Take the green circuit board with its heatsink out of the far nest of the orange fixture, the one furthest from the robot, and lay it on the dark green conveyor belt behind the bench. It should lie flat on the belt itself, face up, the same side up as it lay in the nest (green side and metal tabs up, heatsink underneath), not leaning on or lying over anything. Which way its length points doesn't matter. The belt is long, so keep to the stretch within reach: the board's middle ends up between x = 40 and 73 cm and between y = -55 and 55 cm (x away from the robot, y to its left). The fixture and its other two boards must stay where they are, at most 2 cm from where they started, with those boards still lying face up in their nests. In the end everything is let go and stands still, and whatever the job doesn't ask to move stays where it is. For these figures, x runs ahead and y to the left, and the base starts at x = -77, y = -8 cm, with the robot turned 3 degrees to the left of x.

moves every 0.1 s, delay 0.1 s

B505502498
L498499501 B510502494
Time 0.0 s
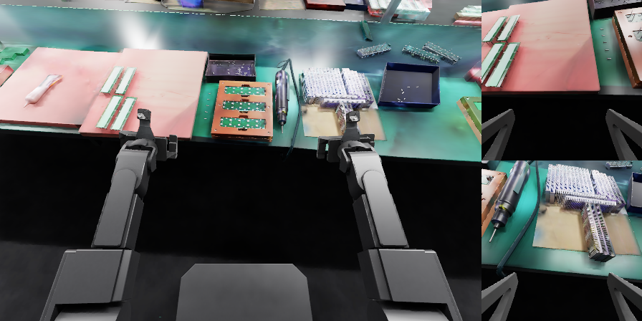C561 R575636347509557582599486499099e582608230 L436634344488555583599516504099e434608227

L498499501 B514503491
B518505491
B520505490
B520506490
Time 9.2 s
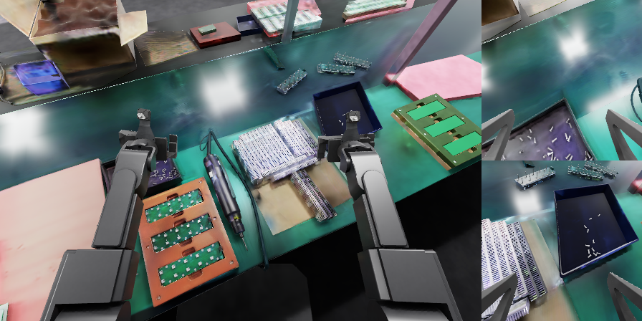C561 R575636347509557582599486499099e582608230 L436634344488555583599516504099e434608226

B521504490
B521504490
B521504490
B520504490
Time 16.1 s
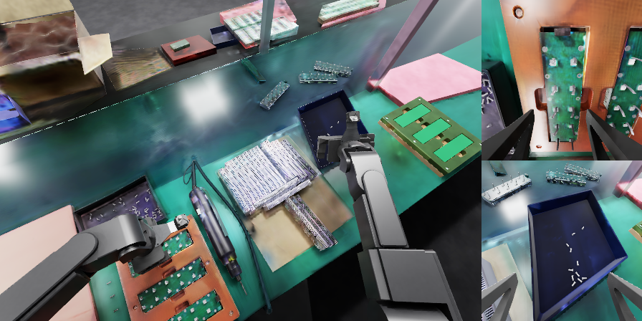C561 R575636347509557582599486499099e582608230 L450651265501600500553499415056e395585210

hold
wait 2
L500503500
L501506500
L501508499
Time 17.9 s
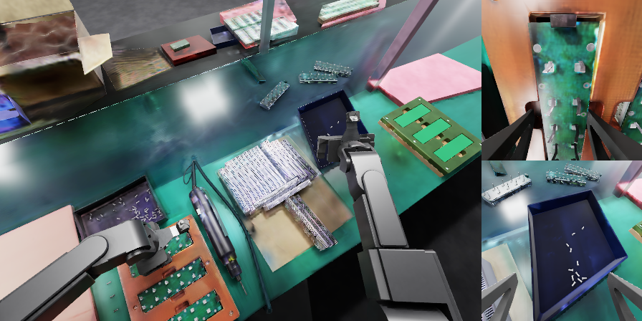C561 R575636347509557582599486499099e582608230 L449659264500600499554499416056e395585213

L503502500499501500474
L502500501500500499485
L501500501500500500487
L502500501500500500487
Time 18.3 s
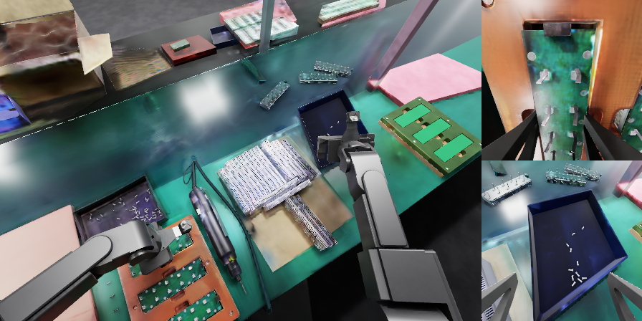C561 R575636347509557582599486499099e582608230 L450660264501600499553499415044e395585214

L502500501500500499487
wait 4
L500495501
L500490500
L502478501
L502469500
L504459501503501499490
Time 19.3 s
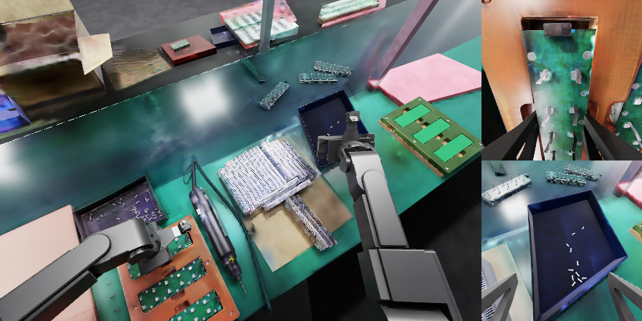C561 R575636347509557582599486499099e582608230 L450657263500600496554497416044e394584215

L504456501504501499490
L506469501503501498490e488487503
L505484500503501498490e492491504
L502494497
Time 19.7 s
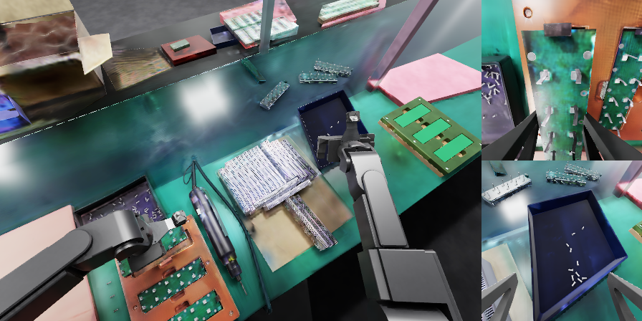C561 R575636347509557582599486499099e582608230 L449646265499600499555500416044e391581215

L505494499
L506494498
L506494499
L504496498
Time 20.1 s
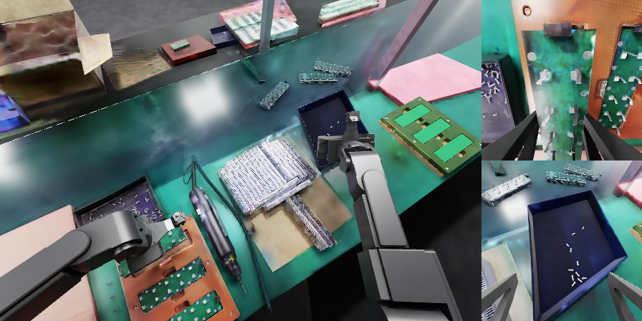C561 R575636347509557582599486499099e582608230 L449646265499600499555500416044e390580215

L502498498
L500499498
hold
hold
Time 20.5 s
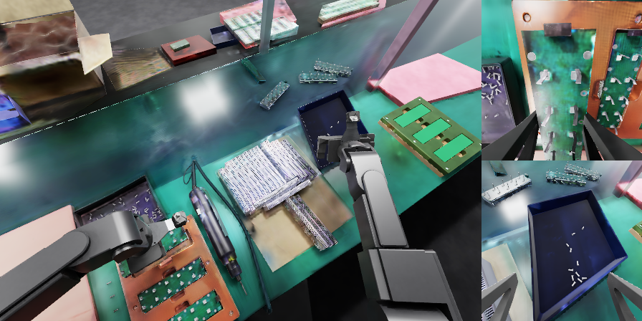C561 R575636347509557582599486499099e582608230 L450644265500600500554500416044e390579216

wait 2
L491500512499501499490
L482501524
L480502525
L475504527501497503490e491488521
L476503527e490486522
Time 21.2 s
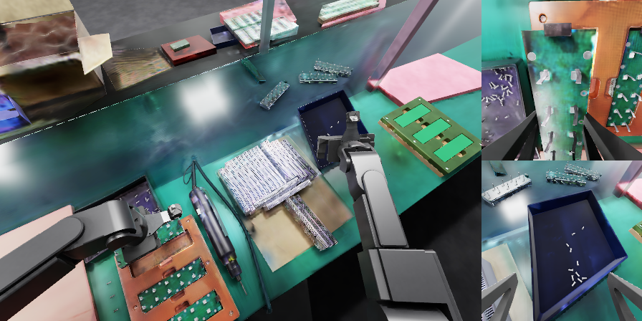C561 R575636347509557582599486499099e582608230 L447644269503600499552498415044e388577220

L468502534500499504490
L470504534500498503490
L472504533
L470502533500497502490
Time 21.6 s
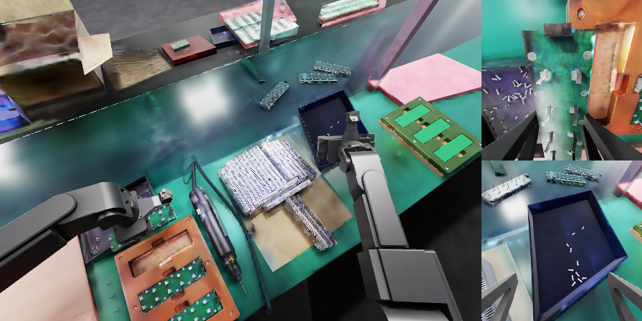C561 R575636347509557582599486499099e582608230 L440644279503600499551498414044e385572227

L468502534500497502490e495487522
L469502535500497502490e496487523
L468501534500498503490
L470503531499497502490
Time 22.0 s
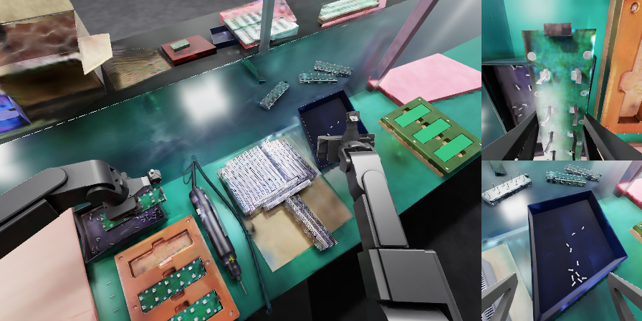C561 R575636347509557582599486499099e582608230 L430644291502600501551499414044e383569234

L470504531499497501490
L471503533500497501490
L471502533500497501490
L473502533499497501490
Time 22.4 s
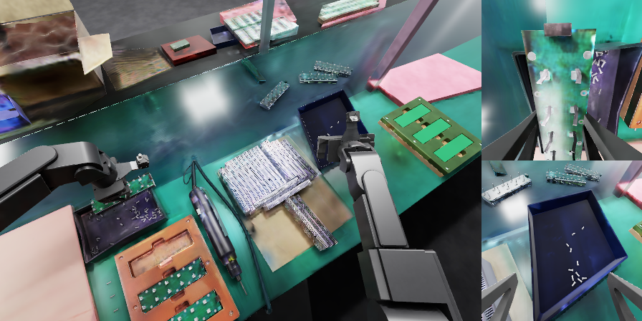C561 R575636347509557582599486499099e582608230 L420644302502600500551499414044e383566240

L475503532499497501490
L475504533500497501490
L472506532500497501490
L473507530499496501490
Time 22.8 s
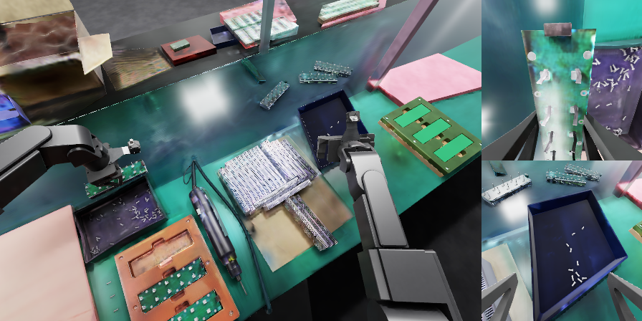C561 R575636347509557582599486499099e582608230 L412645313502600500551499414044e385565248

L474512529499496501490
L476519528499497500490
L482518520498496500490
L485520515498496501490
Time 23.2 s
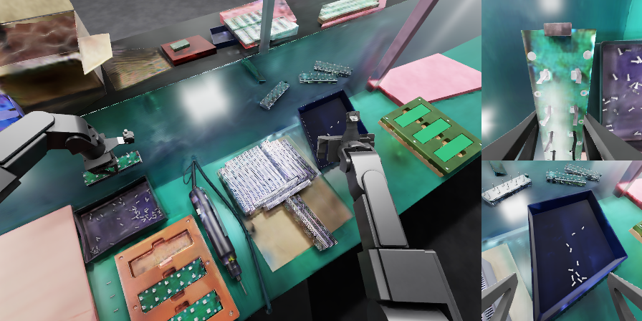C561 R575636347509557582599486499099e582608230 L403649323502600501551500414044e390565259

L487522511
L490521509498497500490
L493518506499497501490
L493514504499497501490
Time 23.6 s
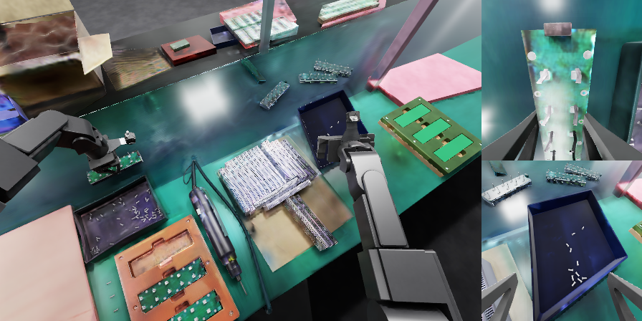C561 R575636347509557582599486499099e582608230 L400657327502600501551499414044e395565267

L495512502
L495509503
L497504504
L497504503
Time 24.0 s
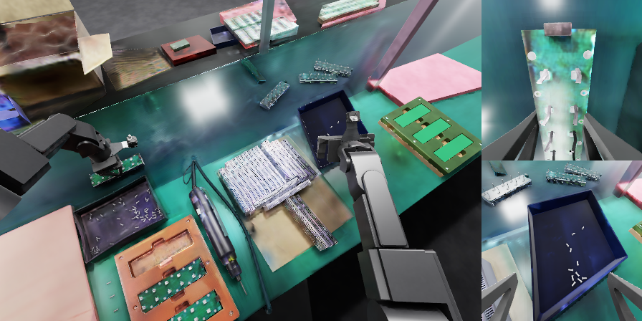C561 R575636347509557582599486499099e582608230 L399662327502600499552499415044e399566271

L497505503
L498507503
L498505503
L498504503
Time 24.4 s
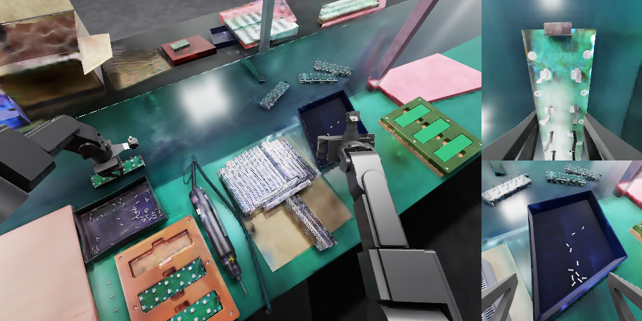C561 R575636347509557582599486499099e582608230 L399664327502600500552499415044e400566273

L499504501
L499504500499499501535
L500504498499499500535
L500503498499499500527
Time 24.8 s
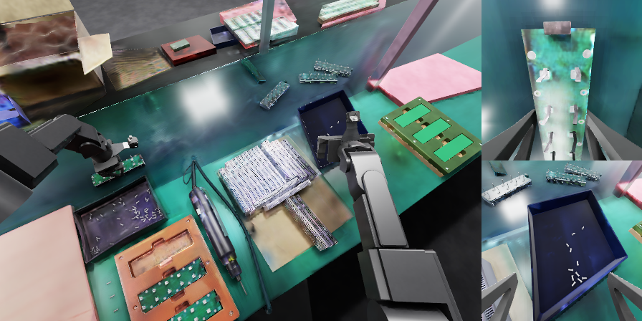C561 R575636347509557582599486499099e582608230 L399665328502600500552499415060e402566274

L499502499499499500507
L499502499
hold
hold
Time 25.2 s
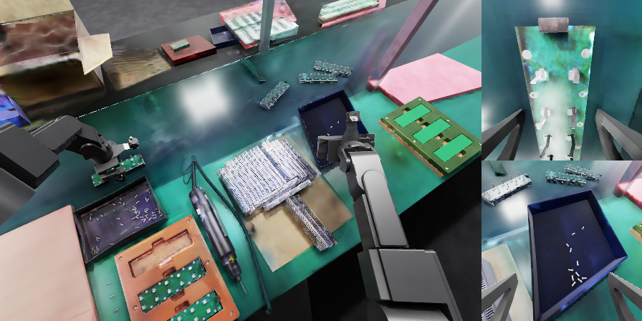C561 R575636347509557582599486499099e582608230 L399666327502600499553499415077e402566274

hold
hold
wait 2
L500488500
L500475500
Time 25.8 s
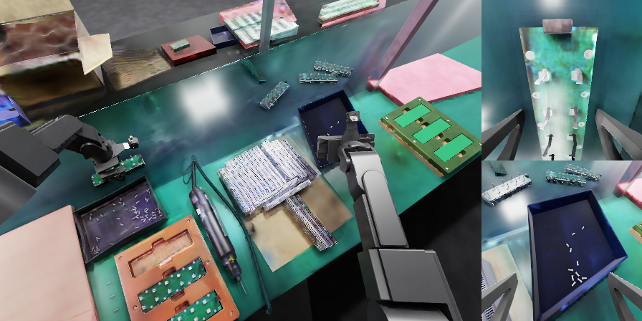C561 R575636347509557582599486499099e582608230 L398665327500600498553498415077e401565274

L506462501503501498500
L505457495
L512461484502502498500
L517462482502503498500
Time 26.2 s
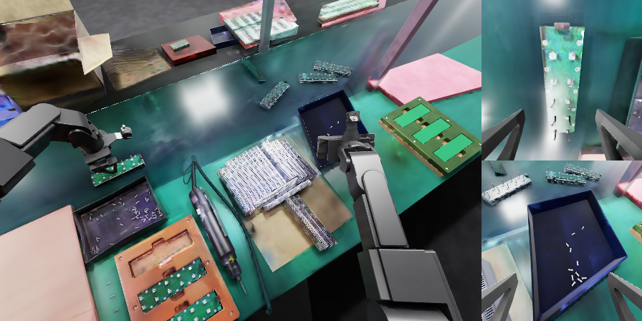C561 R575636347509557582599486499099e582608230 L398651327499600498555498416077e393563266

L514476489502503498500
L508490496502503499500
L502497499
L502499498
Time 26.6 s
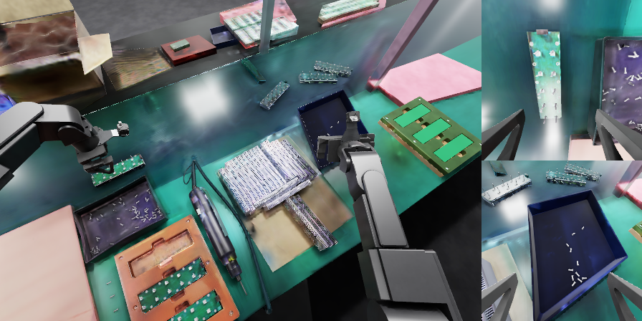C561 R575636347509557582599486499099e582608230 L402643324501600499553498415077e388563258

L502499498
L502499498
L501500498
L501501498
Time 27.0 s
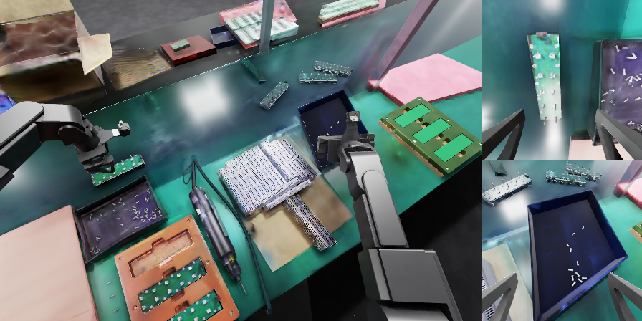C561 R575636347509557582599486499099e582608230 L403643324501600499552499415077e388563258

hold
hold
hold
hold
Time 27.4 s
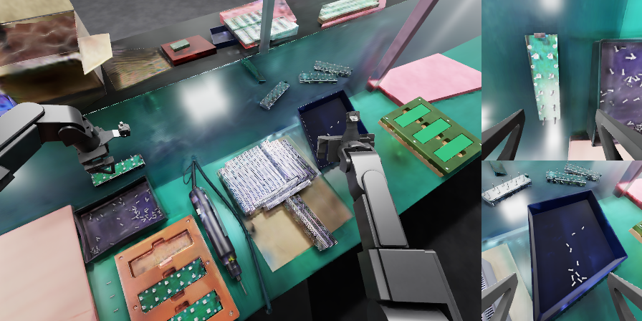C561 R575636347509557582599486499099e582608230 L403643323501600499552499415077e388563258

hold
hold
hold
hold
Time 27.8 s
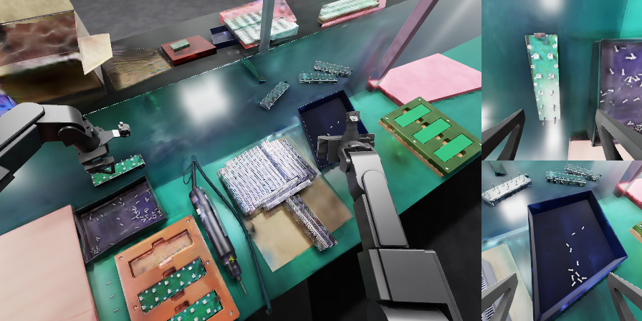C561 R575636347509557582599486499099e582608230 L403643323501600499552499415077e388563258

hold
hold
hold
hold
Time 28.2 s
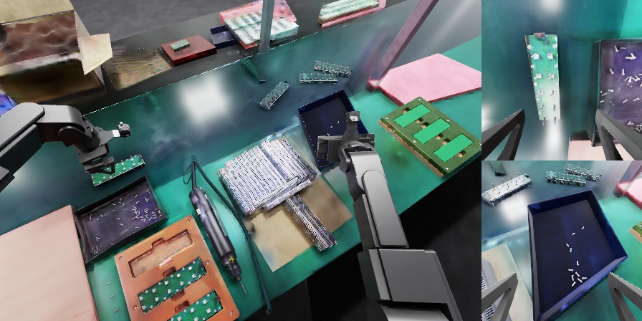C561 R575636347509557582599486499099e582608230 L403643323501600499552499415077e388563258

done
